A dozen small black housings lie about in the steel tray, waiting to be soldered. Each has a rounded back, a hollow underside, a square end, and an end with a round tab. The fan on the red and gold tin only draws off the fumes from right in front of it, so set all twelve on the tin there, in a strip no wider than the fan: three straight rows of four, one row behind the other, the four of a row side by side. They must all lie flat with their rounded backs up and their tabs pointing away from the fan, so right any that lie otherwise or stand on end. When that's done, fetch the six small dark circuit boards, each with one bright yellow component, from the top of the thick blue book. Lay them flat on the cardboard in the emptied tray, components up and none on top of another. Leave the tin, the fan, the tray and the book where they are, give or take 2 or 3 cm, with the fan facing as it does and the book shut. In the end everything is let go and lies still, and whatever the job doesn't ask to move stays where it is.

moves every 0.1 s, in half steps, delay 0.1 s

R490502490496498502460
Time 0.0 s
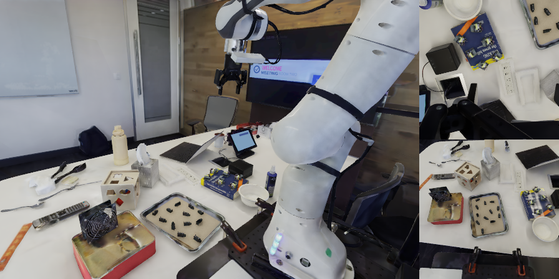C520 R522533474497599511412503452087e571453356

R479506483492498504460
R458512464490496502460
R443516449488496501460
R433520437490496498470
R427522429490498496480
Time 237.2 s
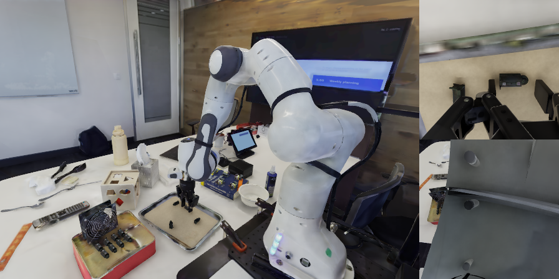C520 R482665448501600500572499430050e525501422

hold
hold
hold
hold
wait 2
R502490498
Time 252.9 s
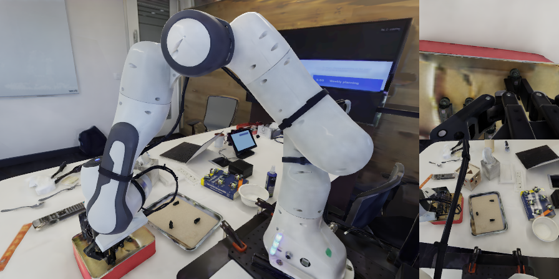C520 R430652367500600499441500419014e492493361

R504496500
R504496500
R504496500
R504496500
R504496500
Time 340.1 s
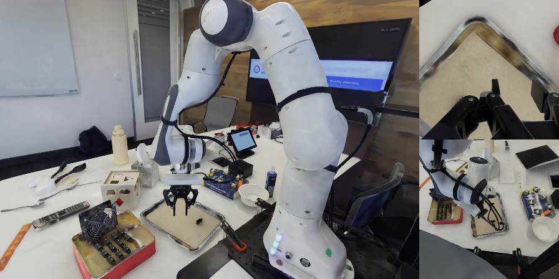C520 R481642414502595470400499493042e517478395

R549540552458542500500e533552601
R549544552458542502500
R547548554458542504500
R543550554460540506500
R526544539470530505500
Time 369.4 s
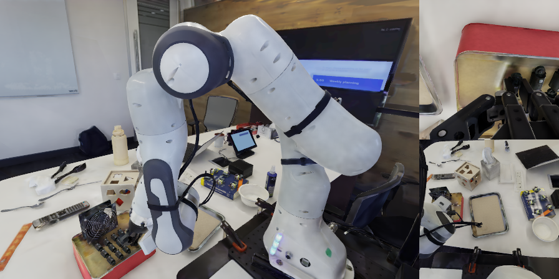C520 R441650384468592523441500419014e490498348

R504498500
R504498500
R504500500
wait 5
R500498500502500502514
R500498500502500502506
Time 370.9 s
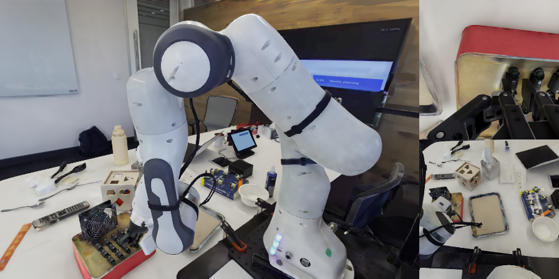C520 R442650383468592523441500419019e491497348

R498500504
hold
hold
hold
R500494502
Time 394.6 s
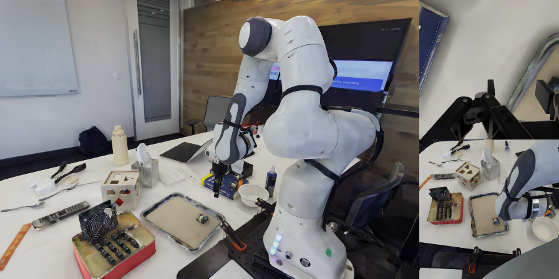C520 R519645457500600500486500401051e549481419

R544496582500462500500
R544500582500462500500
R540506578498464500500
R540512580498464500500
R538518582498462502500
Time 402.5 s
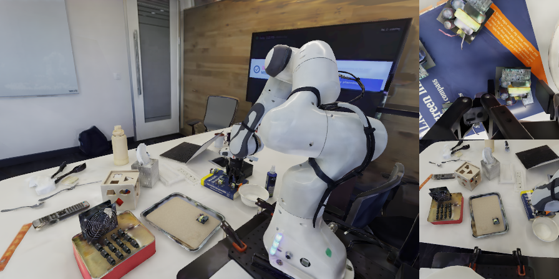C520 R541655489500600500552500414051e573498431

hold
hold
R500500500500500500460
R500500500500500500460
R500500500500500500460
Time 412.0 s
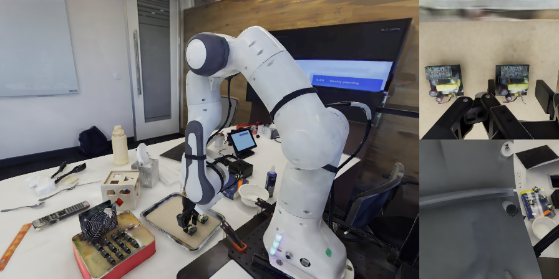C520 R489662416500600500442500419051e507493402

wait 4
R498490500
R498480500
R500452502500496500500
R502428504500492500500
R515424529498480498500
R528426551498468498500
R537438566498466498500
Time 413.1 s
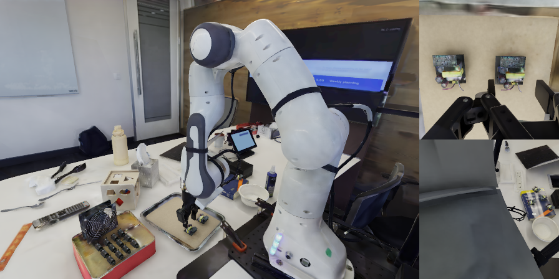C520 R488654418499600500448500414051e512487402

R546452580498464498506
R546466584498464498506
R542474584498462498500
R538480588498462498500
R535484594500460498500
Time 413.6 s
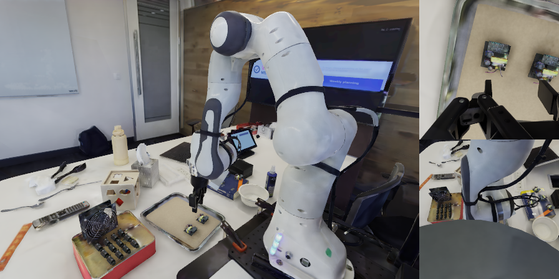C520 R497647433499600500468500405057e526481408

R533486597500460498500
R533490599500460498500
R533492599500460498500
R533494601500460498500
R533498601500460498500
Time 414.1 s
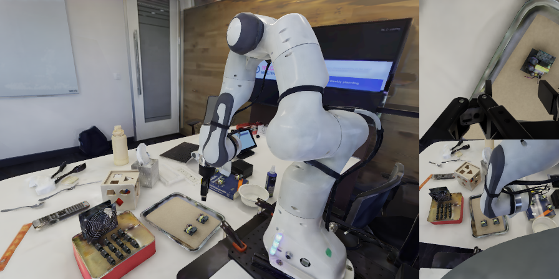C520 R504644449500600500492500400057e539480415

R533502603500460498500
R531506601498460498500
R531512601498460500500
R529518603498460500500
R529520603498462500500
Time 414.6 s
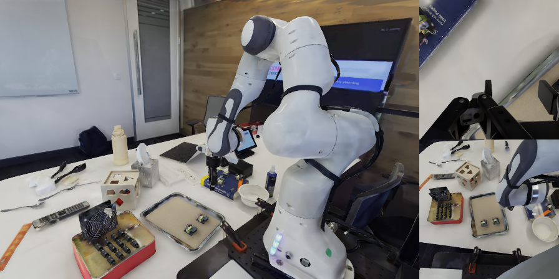C520 R511642466500600500516500401057e550482420

R529524603498462500500
R529526605498460500500
R527526603498462500500
R518526577500472500500
R515528569500472500500
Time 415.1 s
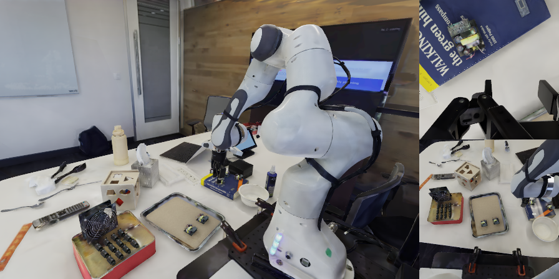C520 R518642482500600500538500407057e558487425

R513528561500472500500
R511526560498472500500
R513524557498476500500
R510524552498480500500
R510524544500480500500
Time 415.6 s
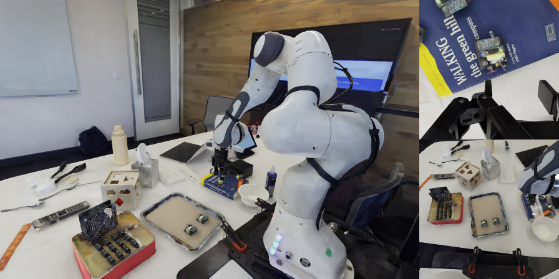C520 R521644490500600500551500414057e562491428

R508526538500480500500
R506526534500480500500
R506524532498480500500
R506524532498480500500
R505524530498482500500
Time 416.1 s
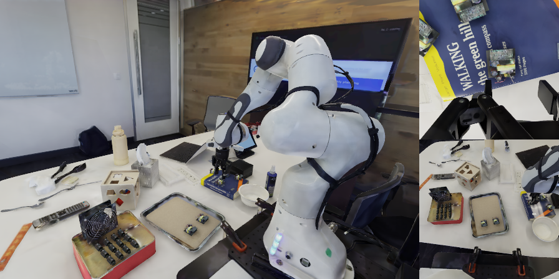C520 R522645494500600500561500421057e564494430

R505522526500486500500
R503520520500492500500
R503518516
R501516514
R501516514
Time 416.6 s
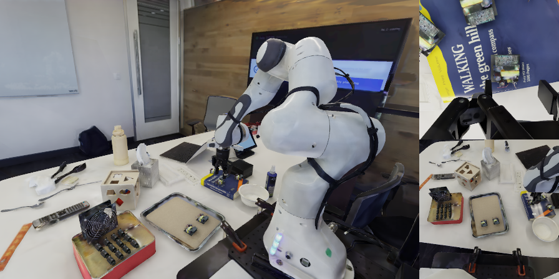C520 R522646496500600500565500424057e565496431

R501516514
R501516512
R500512508
R500508504
hold
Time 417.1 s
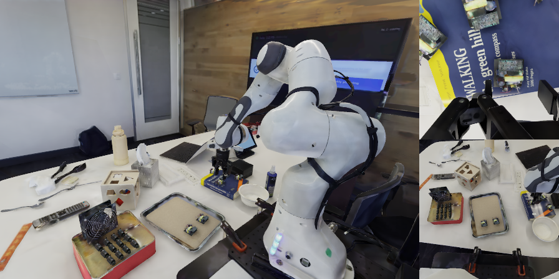C520 R523648497500600500566500425057e566498431

hold
R500496498
R500496498
R502496498
R502496498
R502496498
R502496498
R502496498
R502496498
R502496498
R502496498
R502496498
R502496498
R502498496
R500498496
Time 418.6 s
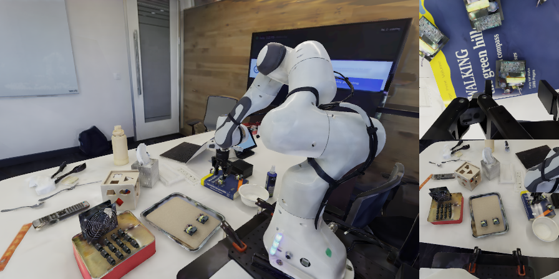C520 R523648498500600500566500425057e566498432

R500500496
R500500496
R500512500
R498522502500504500500
R498524504
R498530506
R496534506
R496536508
R495536512
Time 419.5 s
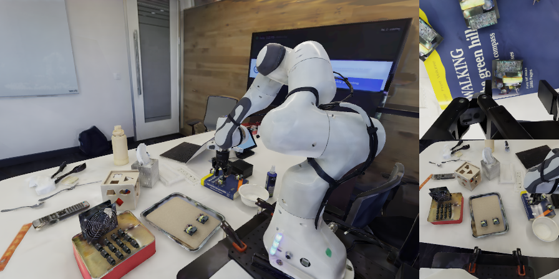C520 R523650496501600499566498424057e566499432

R495534516
R493532518
R493530518
R493528518
R493528518
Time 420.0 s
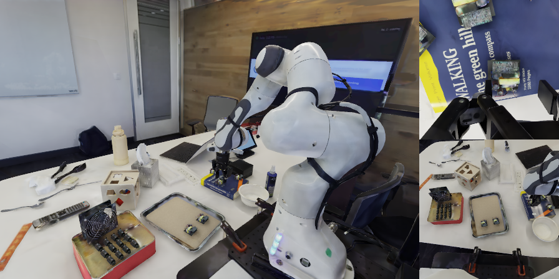C520 R523652495501600497565497424057e565500433

R493528520
R493526520
R493524520
R493522520
R491522522
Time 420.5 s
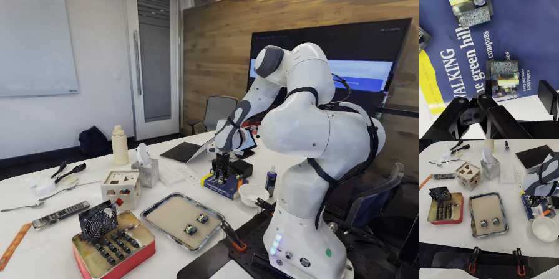C520 R524652494501600497565497424057e565501433

R491522520
R493520518
R495516512
R498508508
R500502504
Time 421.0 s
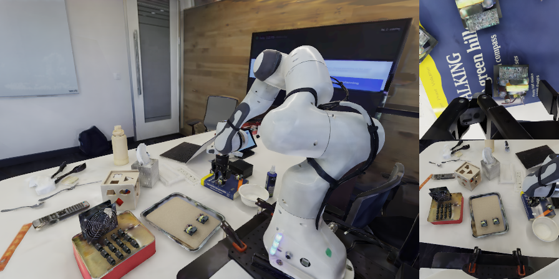C520 R522656497500600500564500424057e564503434

hold
R502496500
R500496498
R500496498
R500496496
R502496496
R502496496
R502496496
R502496496
R502496496
R502496496
R502496496
R502496496
R502496496
R502496496
R502498496
hold
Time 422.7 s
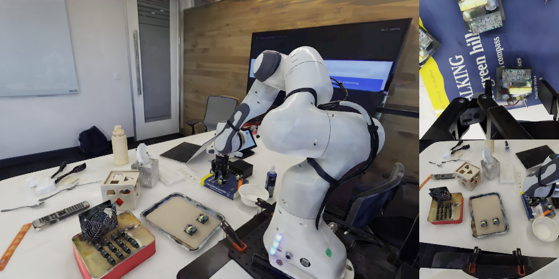C520 R523655497500600500564500424057e564503434

hold
hold
hold
hold
R500500500500500500460
R500500500500500500460
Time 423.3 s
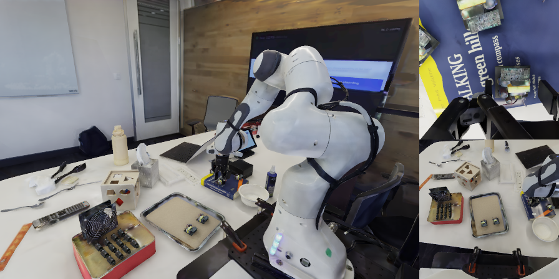C520 R523655497500600500565500424053e564503434

R500500500500500500460
R500500500500500500460
R500500500500500500466
R500500502500500500466
R500500502500500500466
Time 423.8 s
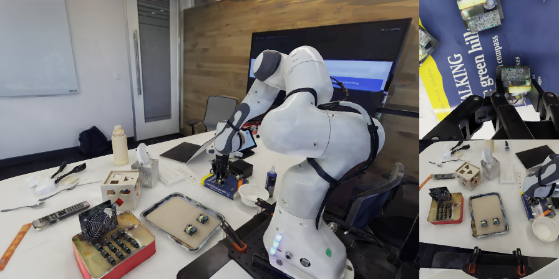C520 R523655497500600500565500424033e564503434

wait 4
R500490502
R500480502
R498460496500506500490
R496442490498510500490
R478444463498526500490
R461452440496538500490
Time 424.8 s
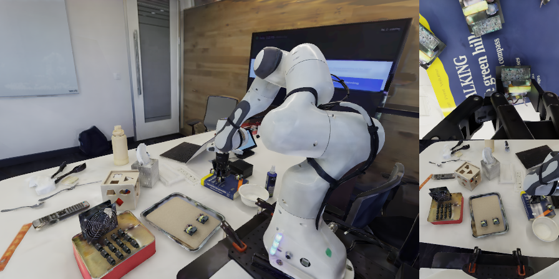C520 R522650498500600502561501421033e563499432

R446466418496546500490
R436478409496548500490
R448486426498538502490
R455490430500538500490
R457494432502542500490
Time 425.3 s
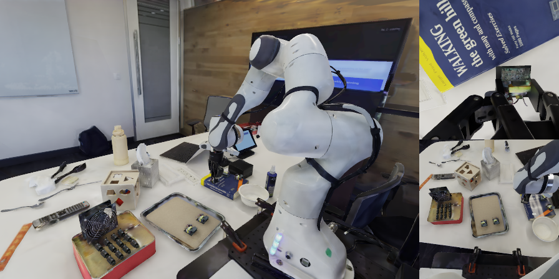C520 R512646484501600499539499408033e557492428

R467494445502536500490
R459496438502538502490
R453496434502542502490
R463496446502536502490
R459498440500538500490
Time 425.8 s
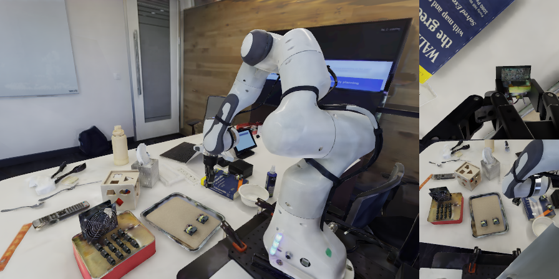C520 R505647473500600499515499401033e549489425

R455498436500542500490
R462498450502534500490
R457502442502536500490
R455504438502540500490
R464504450502534500490
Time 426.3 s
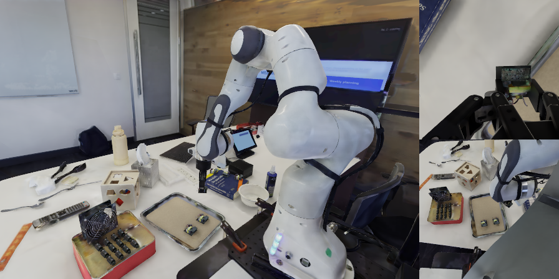C520 R497648462501600499492499400033e539487421

R459508444502538500490
R455510440502544502490
R466508454502534502490
R464514452500538500490
R466520454500542500490
